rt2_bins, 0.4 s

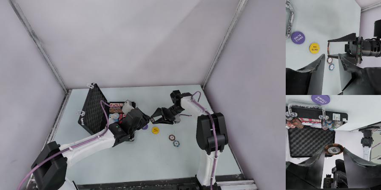R 363 -107 133, -7 67 -74, -99 -16 -4, 39. L 342 -55 187, 79 -37 -49, 11 -69 71, 27. Camera -79 -14 869, 66 -3 -75, -5 -100 0

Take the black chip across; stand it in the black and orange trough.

0 129 129 129 129 127 128 172 128 128 128 128 128 128 171
